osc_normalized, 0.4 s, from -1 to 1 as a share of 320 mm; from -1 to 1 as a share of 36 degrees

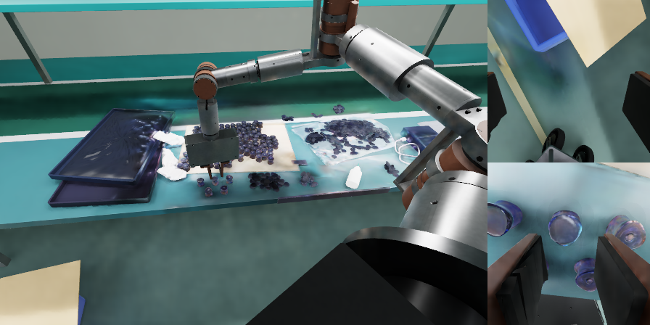R 606 -276 57, 0 -1 -100, -35 -94 1, 27. L 563 459 -35, 24 2 -97, 64 -76 15, 72. Base. Head -35 43. Camera 138 -45 582, 59 -43 -68, -58 -81 0

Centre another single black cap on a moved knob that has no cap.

[0.021, -0.249, 0.011, 0.012, -0.001, -0.059, 0.25, 0.000, 0.000, 0.000, 0.000, 0.000, 0.000, -1.00, 0.000, 0.000, 0.001, 0.000, 0.000]
